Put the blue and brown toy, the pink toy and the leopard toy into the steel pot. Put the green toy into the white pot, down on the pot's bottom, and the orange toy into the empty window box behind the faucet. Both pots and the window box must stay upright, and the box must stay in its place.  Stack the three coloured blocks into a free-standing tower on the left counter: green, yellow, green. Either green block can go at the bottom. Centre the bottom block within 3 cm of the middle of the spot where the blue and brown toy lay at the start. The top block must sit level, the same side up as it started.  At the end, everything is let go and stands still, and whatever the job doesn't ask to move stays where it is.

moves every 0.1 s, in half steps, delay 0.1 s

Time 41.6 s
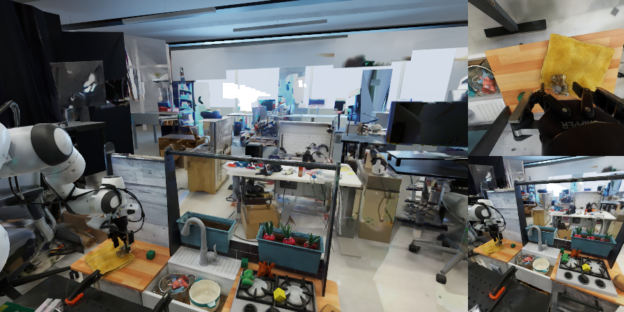C515 R372672470501600497409502542074e372533379

R500528528506496502500
R502520528506496502500
R502518528506498502500
R505518524506498502460
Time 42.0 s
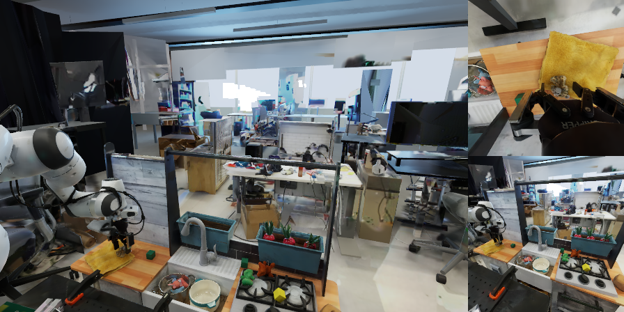C515 R372674470501600497409502541074e372535380

R505520522506498502460
R505520520506498502460
R503516514504498502460
R499510510502498500460
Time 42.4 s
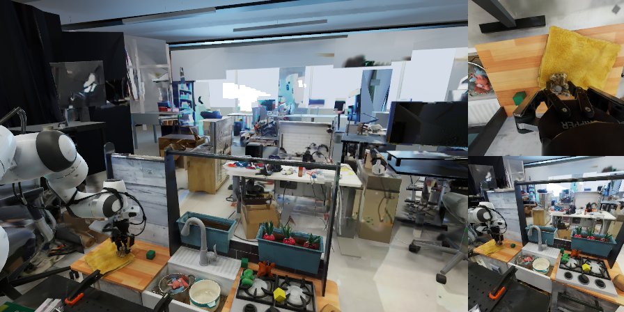C515 R373675472500600499409501540047e373537380

R498502506502500500460
R496498502500500500467
R496496498500500500471
R498498496500500500471
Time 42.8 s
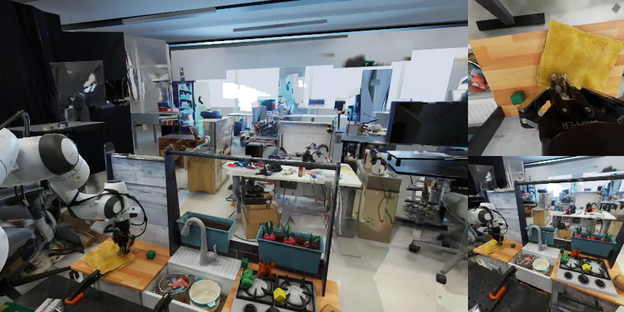C515 R372676474500600500408500540029e374539381

R500498496500500500471
R500498496
R500498496
R500498496
R500498496
R500498496
R500498494
R500498494
R500498494
R500496496
R500496496
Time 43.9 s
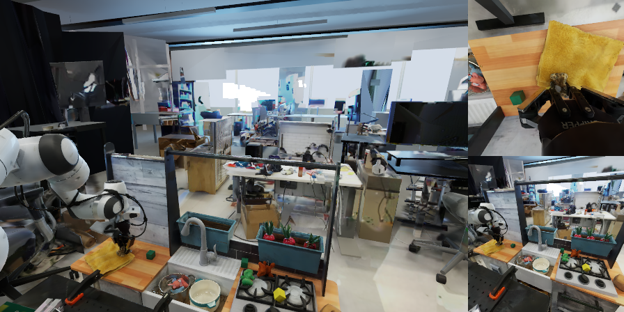C515 R372676474500600500408500540029e374539381

R500496496
R500496496
R500496496
hold
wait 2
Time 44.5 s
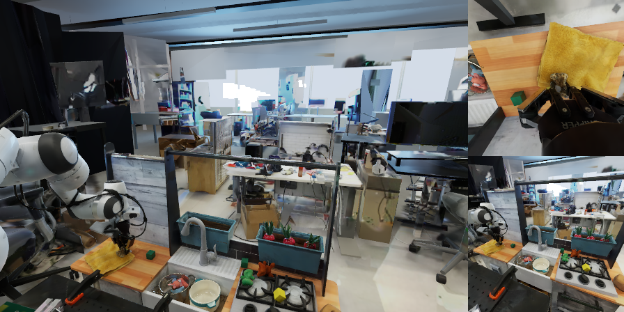C515 R372676473500600500408500540029e373538381

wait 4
R504480498
R508458494
R544448472
R579444450
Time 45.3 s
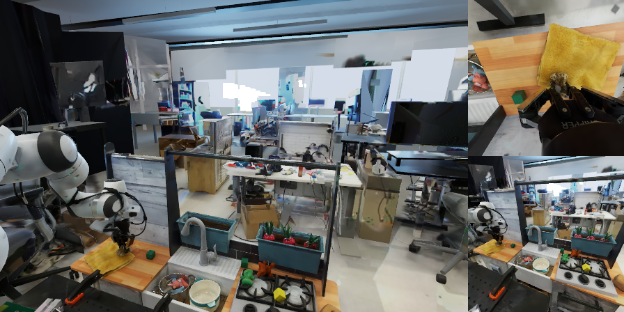C515 R373674473500600500408500540029e374535380

R618454425
R643462406
R656476399
R656484397498502502490
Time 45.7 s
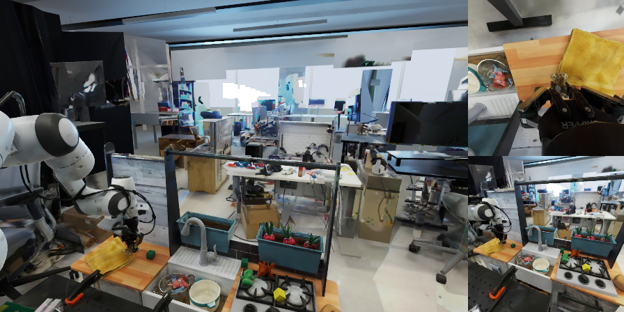C515 R389668465501600500408500540029e379525379

R650500404500514502490
R645512416500526502490
R638534432502540502490
R637552446502550502490
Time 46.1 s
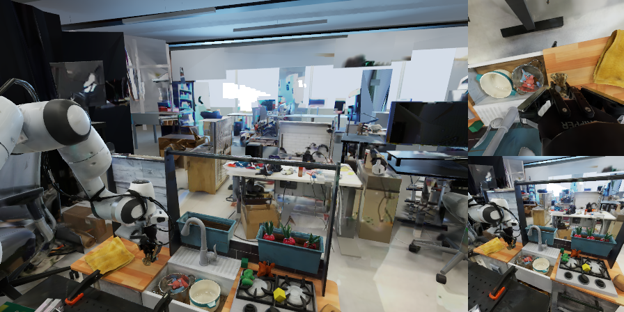C515 R415669450501600499412502548029e390518377

R616580464504550502490
R597606479504550502490
R558616499504542500490
R529618516504536500490
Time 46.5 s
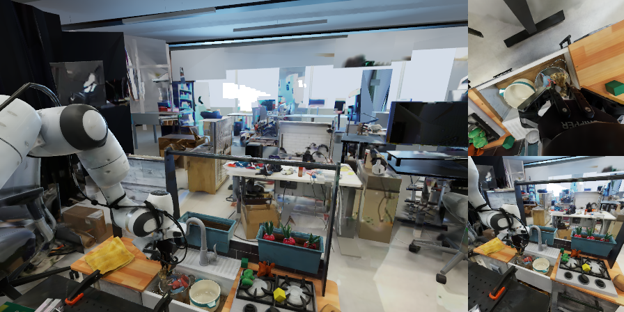C515 R434679439500600498427501568029e399523379

R508602531504526500490
R500584536504520500490
R500564538504514500490
R504550534504512500490
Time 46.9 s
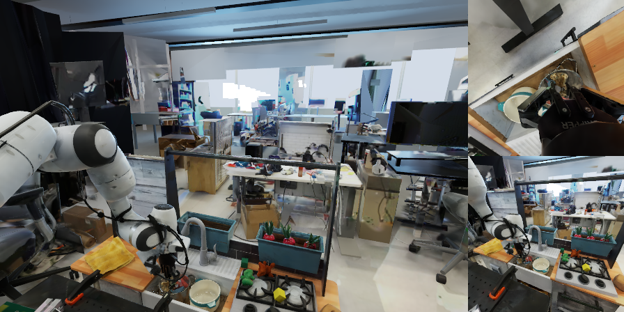C515 R435690438500600498433502574029e401532382

R506536532504510500490
R504528528504508500490
R505522526504508500522
R505520524504508500522
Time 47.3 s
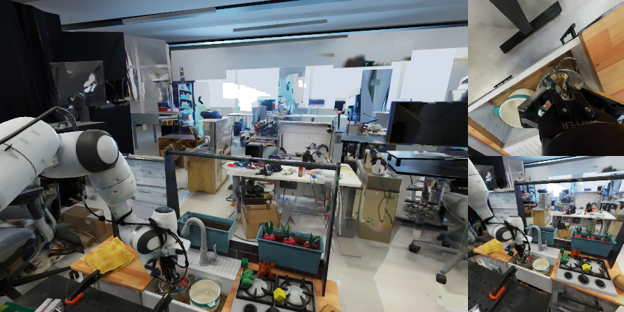C515 R435693440500600498434502575029e401535382

R505520522504506500522
R505520522504506500515
R505518520504504500505
R503516514
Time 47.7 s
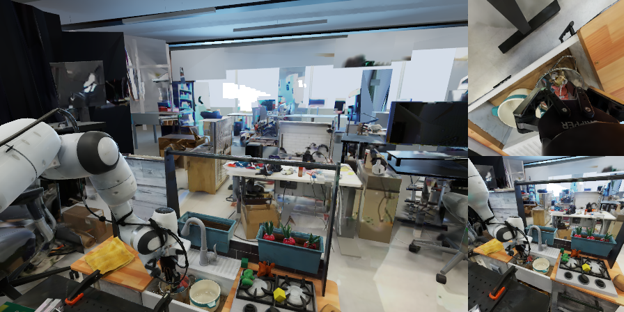C515 R435694441500600499436501577051e402537383

R504510508
R502502504
hold
R498494500
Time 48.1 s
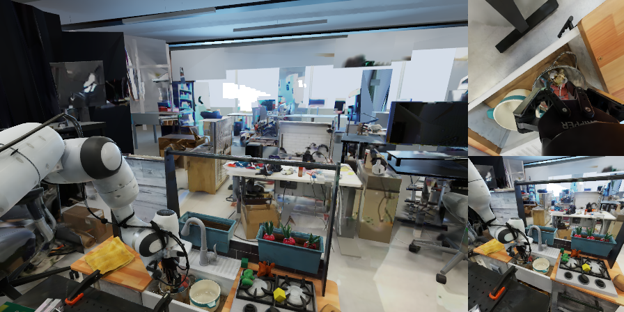C515 R435696443500600500437500577050e403539383

R498494498
R498496496
R498496496
R498496496
R498496496
R498496496
R498496496
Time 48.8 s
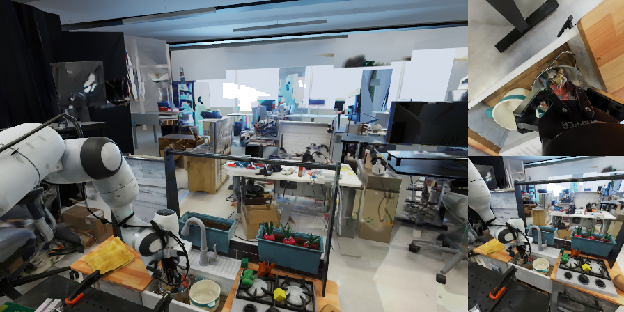C515 R435696443500600500436500577050e403539383

R498496496
R498496496
R498496496
R498496496
R498496496
R500496496
R500496498
hold
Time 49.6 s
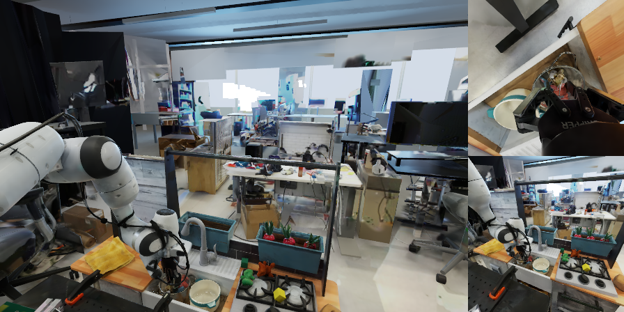C515 R435695443500600500436500577050e403539383

hold
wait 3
R502472500
R504444500
R538416496
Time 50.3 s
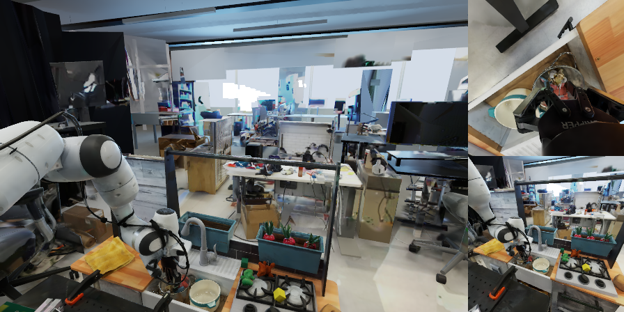C515 R435694443500600500436500577050e403537382

R573396492
R617396483496496500500
R646404474496492504500
R662418471496486506531
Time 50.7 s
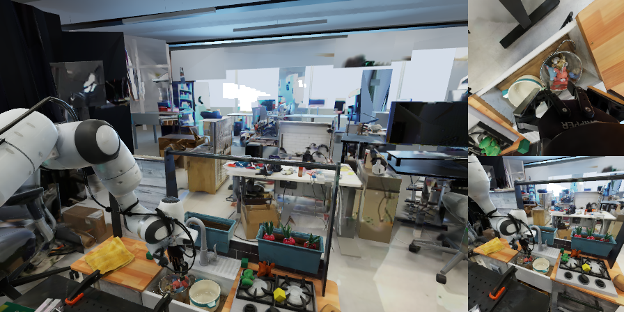C515 R446681444502600501437500577050e406528380

R668428471496482506531
R668434477498480506528
R665438489498478506519
R663440495498476504510
